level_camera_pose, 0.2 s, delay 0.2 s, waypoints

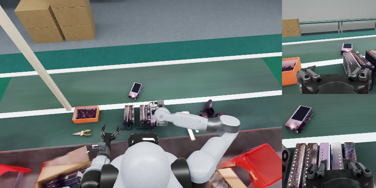R 94 1147 635, -2 82 57, 100 0 4, 43. L -233 1127 512, 8 28 96, 100 0 -9, 90. Camera 1256, -2 82 57, 100 2 0
R524787409498582557600500504043 L442782378508528596600500491090

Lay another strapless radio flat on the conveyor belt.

R525789407498582557600499504039
